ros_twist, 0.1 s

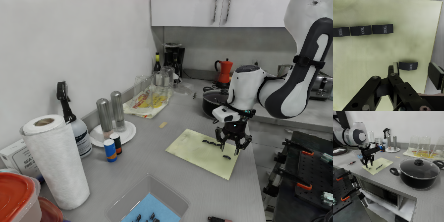R 380 82 39, -1 -2 -100, -99 -16 1, 48. Camera 259 645 495, 56 -69 -47, -77 -63 1

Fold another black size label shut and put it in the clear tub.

twist: {linear: {x: 0.001, y: -0.003, z: -0.031}, angular: {x: 0.00, y: 0.00, z: 0.00}}
gripper: {position: 0.048}
